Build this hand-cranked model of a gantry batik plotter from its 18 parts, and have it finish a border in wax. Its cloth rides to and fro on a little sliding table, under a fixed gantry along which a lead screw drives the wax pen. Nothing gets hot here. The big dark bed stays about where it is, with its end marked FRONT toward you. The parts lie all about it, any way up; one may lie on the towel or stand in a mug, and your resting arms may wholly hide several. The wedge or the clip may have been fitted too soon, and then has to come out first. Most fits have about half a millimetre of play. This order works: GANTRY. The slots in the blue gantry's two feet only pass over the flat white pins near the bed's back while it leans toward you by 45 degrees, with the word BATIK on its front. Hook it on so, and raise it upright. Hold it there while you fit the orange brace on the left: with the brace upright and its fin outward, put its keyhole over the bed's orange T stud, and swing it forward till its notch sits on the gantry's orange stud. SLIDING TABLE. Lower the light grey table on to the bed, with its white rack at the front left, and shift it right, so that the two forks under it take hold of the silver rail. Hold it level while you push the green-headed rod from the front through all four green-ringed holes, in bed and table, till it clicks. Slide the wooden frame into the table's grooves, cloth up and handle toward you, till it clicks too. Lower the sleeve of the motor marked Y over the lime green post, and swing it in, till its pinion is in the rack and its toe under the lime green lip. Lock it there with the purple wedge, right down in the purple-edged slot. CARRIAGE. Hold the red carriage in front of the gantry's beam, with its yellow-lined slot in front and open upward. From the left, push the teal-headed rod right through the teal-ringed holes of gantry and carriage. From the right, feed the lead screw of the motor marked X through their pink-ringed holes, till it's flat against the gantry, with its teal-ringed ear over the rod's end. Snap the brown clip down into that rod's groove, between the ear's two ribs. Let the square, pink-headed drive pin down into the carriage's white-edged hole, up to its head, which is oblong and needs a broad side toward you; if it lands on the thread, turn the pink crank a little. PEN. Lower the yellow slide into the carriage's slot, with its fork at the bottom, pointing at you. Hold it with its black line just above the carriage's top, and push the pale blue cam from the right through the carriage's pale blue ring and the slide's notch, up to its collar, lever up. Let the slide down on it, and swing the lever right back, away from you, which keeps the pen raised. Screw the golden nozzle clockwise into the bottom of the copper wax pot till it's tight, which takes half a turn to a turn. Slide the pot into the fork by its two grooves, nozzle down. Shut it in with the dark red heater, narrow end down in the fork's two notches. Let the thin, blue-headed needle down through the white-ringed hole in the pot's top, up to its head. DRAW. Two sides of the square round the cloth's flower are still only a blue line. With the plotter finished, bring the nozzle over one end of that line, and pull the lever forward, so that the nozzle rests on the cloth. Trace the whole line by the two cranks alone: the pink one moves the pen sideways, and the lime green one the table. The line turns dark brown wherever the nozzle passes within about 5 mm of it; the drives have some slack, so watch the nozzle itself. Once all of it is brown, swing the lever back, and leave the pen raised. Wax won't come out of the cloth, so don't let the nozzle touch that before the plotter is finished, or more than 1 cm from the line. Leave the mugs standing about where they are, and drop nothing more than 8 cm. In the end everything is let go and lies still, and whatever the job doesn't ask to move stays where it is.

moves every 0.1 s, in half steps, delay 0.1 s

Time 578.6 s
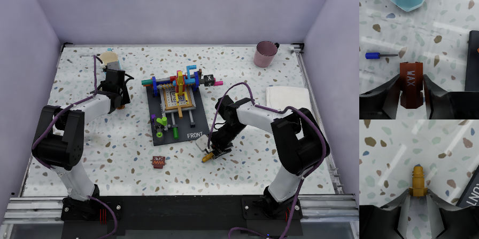C561 R528733339449578463441500581030 L440724399483570569597500524036

L486510442497486503490
L484508441499484502490
L484498441504484502490
L485494443504484502490
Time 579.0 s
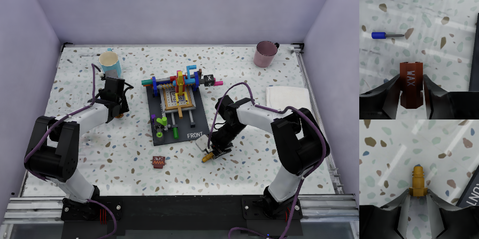C561 R528733339449577463441499581030 L438727387480573565596502527036

L490480448511484500490
L493478456514486497490
L492488457512486498490
L493502477509488500490
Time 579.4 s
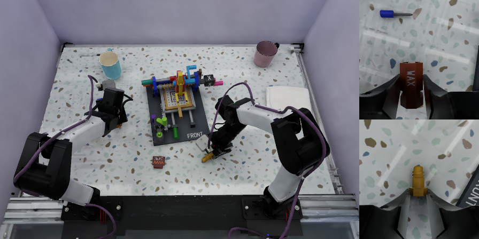C561 R528732339448577463441499580030 L438726376480572567596501529036

L493514497506488501490
L492526503504490502490
L495526507504490502490
L497520512506490501490
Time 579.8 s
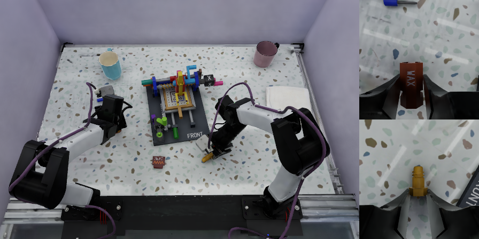C561 R528732339448577462440499580030 L437729373479572566595501530036

L496516514506490501490
L496514514506492501490
L494514513506492502490
L494514513506492502490
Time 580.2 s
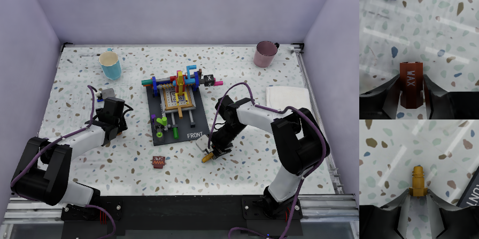C561 R528732339449577462440499580030 L437732373478572566595501530036

L494510513506492502490
L495502517506494502490
L495500515504494502490
L494502513504494502490
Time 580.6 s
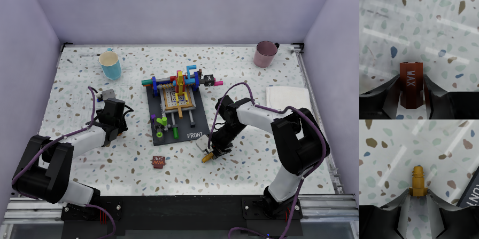C561 R528732339449577462440499580030 L437732373478572566595501530036

L494500513504494502490
L494502513504494502490
L494502513504494502490
L494500513504494502490
L496500509
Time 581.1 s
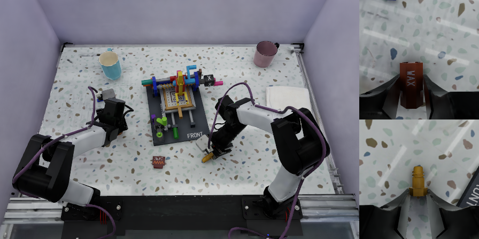C561 R528732339449577462440499580030 L437732374478571567595501531036

L498500506
hold
hold
hold
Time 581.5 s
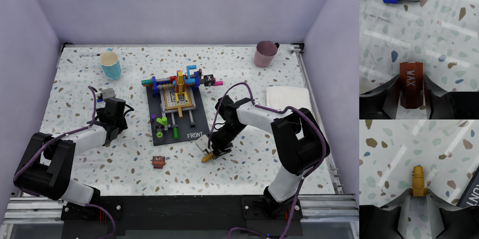C561 R528732339449577462440499580030 L437732375476570567594501533036

hold
hold
L501502498498502499521
L501500498498502499521
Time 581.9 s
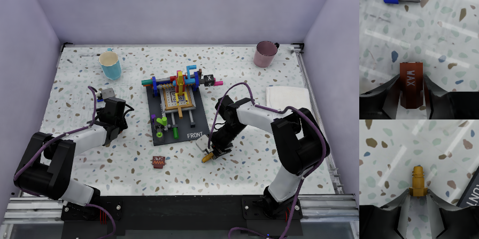C561 R528732339449577462440499580030 L437732375476570567594501533044

L501500498497502501520
hold
L504496502
L503494503
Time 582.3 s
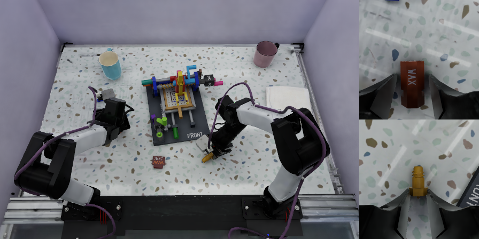C561 R528732339449577462440499580030 L437733374475571566594502533056

L503496503
L503506488494504498500
L505516474486504498500
L502506479474502491500
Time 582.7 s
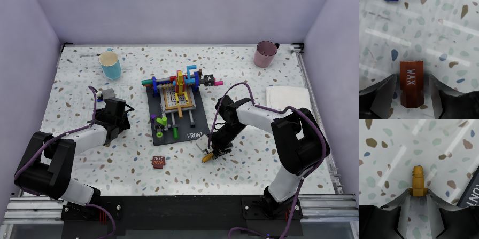C561 R528732339449577462440499580030 L437733374477572565595502532056

L503492488463500486500
L501488492453500482500
L497494486446500483500
L500510465440504483500
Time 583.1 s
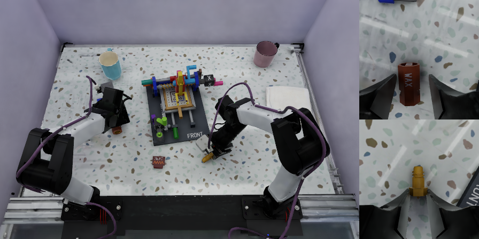C561 R528732339449577462440499580030 L438728378482582555595499532056

L500516454435504483500
L501516452436504481500
L500512454438506482500
L502510455438506482500
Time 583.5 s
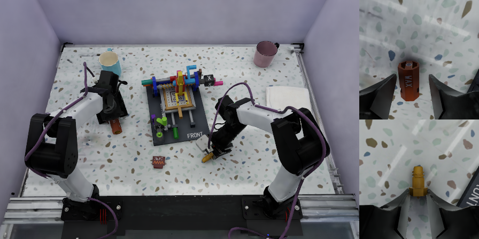C561 R528732339449577462440499580030 L437729377490594532594499533056

L502508455438506482500
L502506455437506479500
L502506455437506479500
L502504451435506478500
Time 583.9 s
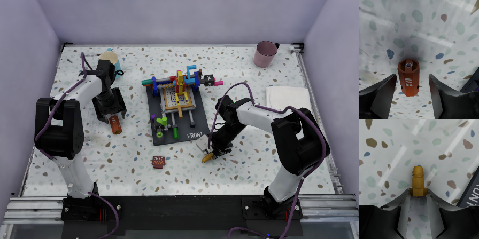C561 R528732339449577462440499580030 L437730378499600506594499533056

L505504450435506478500
L504504456444506482500
L502504461454504484500
L501502468464504488500
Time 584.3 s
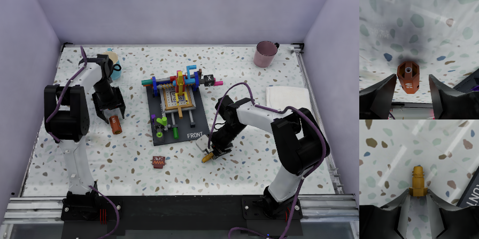C561 R528732339449577462440499580030 L437732378505599487594499533056

L500500476470502489500
L500498476475502491500
L500504470479504493500
L501508463482504496500
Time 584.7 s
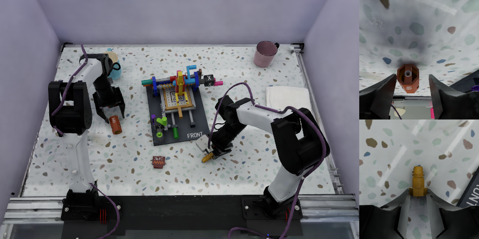C561 R528732339449577462440499580030 L437732379508598480594499533056

L502508466486504498500
L504510467486504498500
L504510467486504498500
L501508468486502498500
L501510468486502498500
L501508468486502498500
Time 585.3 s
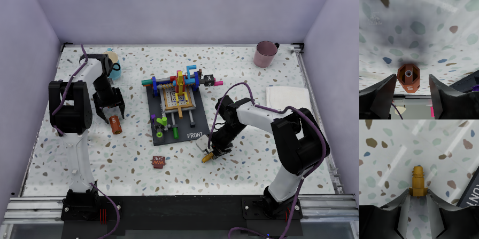C561 R528732339449577462440499580030 L437732378508597479595499533056

L502508470486502498500
L501504477490502498500
L502500486494502498500
L501498492
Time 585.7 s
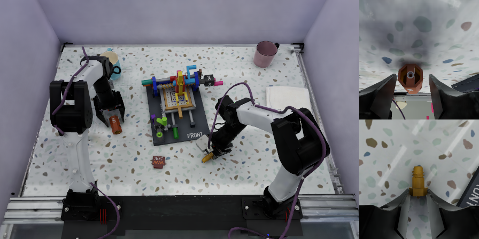C561 R528732339449577462440499580030 L437734374509596473595500532056

L500496500
L499496502
L499496502
L501496503
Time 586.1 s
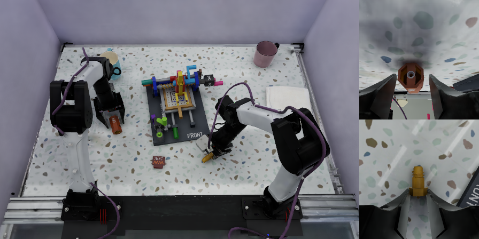C561 R528732339449577462440499580030 L437734374509596473595500531056

L501496503
L499496502
L499496502
L499496502
L501496503
L501496503
L499496502502500501460
L499496502502500501460
L499496502502500501460
L499496502502500501465
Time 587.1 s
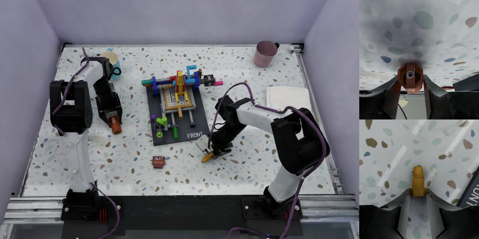C561 R528732339449577462440499580030 L437734374509596473595500531036

L499496502502500501465
L499496502502500501465
L499498502
hold
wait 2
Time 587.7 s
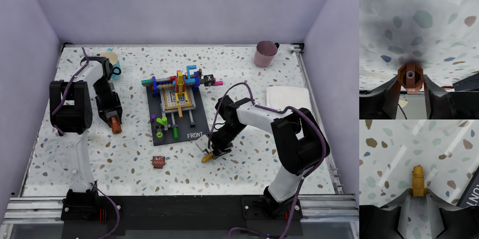C561 R528732339449577462440499580030 L437733374509596473595500531036

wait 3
R498488499510504498490 L505472498498496499490
R494478498521506496490 L512442497499494497490
R494468499530510496490 L518414493498492495490
R494462498537512494490 L534398493501484492490
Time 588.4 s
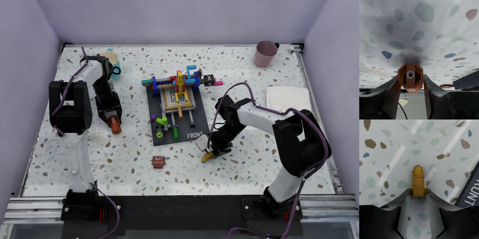C561 R527729338448579469442493581030 L437727374510596474595499532036

R495464502538514493490 L549396487502478490490
R498472506538516493490 L562404477498472490490
R501486507527514492490 L552432481495478491490
R503486508527516492490 L559442475491474490490
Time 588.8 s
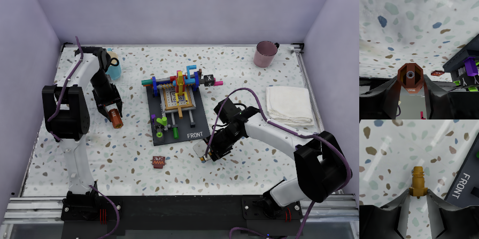C561 R526723336448583482445483581030 L443715372514596477592496540036

R502482512532518492490 L562448468490472489490
R499476508536518492490 L572442459489468486490
R496466509540518493490 L585436456487466484490
R495464515541520496490 L589436456486462483490
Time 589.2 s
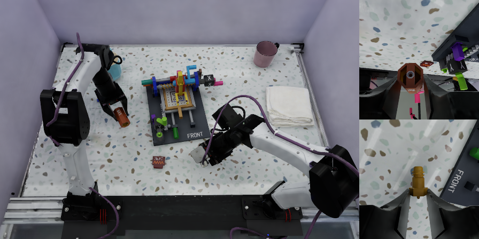C561 R524718335450586498448472580030 L452706367521595479586492551036

R499468517542522494490 L591442461484460482490
R503482519532520497490 L569462471484468487490
R502480520532522497490 L572464475485468485490
R500476524537522496490 L579466478484468482490
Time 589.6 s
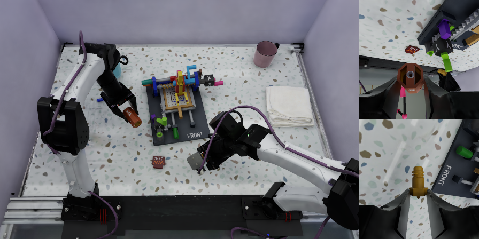C561 R524715335452587511451463579030 L462700363529593479577490563036

R496468520541522496490 L591462476485466478490
R496460520544522499490 L603458475484464476490
R498458525546526500490 L604458476483464475490
R500458526545526502490 L604462478481464474490
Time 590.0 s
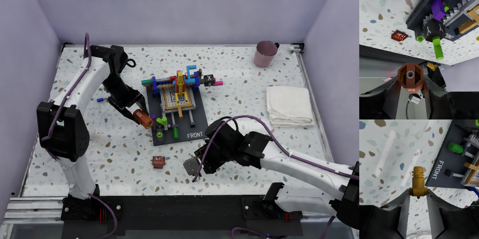C561 R522711334455586525452453574030 L472695358538590479569488571036

R501454529545528502490 L606472481479464473490
R500448530549530504490 L608480482475466472490
R500444530548530506490 L604484486476468474490
R497438531549530508490 L596502481473476477490
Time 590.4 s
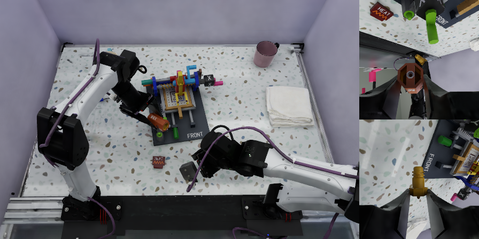C561 R522707334460582541454443568030 L485693353548585477558490581036

R497432531548530510490 L584520471470480483490
R495426533550530511490 L579536460467486486490
R494434530540526513490 L560524474477490488490
R492424529546528514490 L544506493486492487490
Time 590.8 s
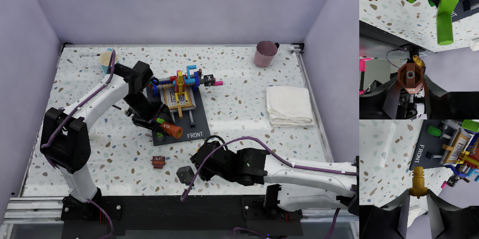C561 R522702335465574557457433560030 L495698346552580468553500585036

R491416525553530512490 L529492508494492489490
R487404520563530510490 L522492510496494489490
R488398519567532512490 L517494507495496491490
R497414523555530513490 L515494505495496491490
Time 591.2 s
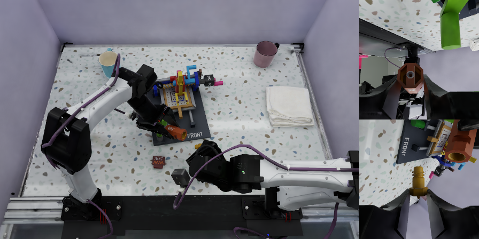C561 R519695334470561573457423547030 L497698347554578469551498586036

R494420519549528517490 L514496504494498493490
R489426515547524518490 L510498502496498494490
R482428507544520519490 L506502501
R486438507535516520490 L504504502
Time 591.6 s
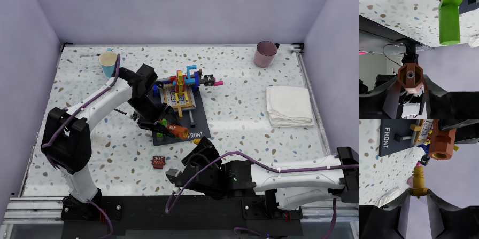C561 R517690335474549583458417536030 L498696347557576469550498587036

R490452513527516518490 L500508500
R493460517522514519490 L497508501
R488470517520514515490 L497510501
R489474519519512512490 L497508503498500504490
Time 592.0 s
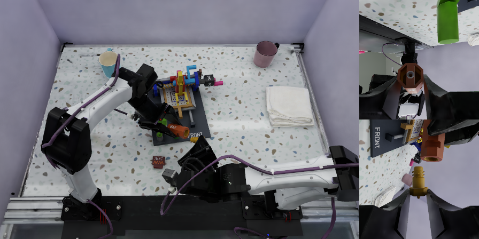C561 R515689335475545586460414533030 L498697347557576469550498587036

R491478520518512510490 L497508503
R491478520518512510490 L496506505
R498476521516512509490 L496506505
R501474518516512509490 L496506505
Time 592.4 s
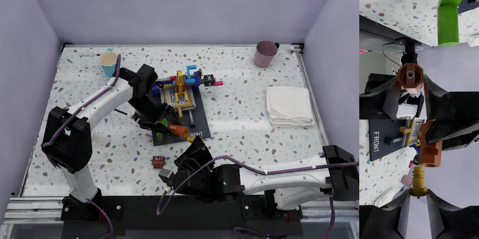C561 R513691336475544586459415532030 L498697347557576468550499587036

R504470515515512511490 L496504505
R505470513515512511490 L496504505
R505470513515512511490 L496504505
R505470513515512511490 L498502504
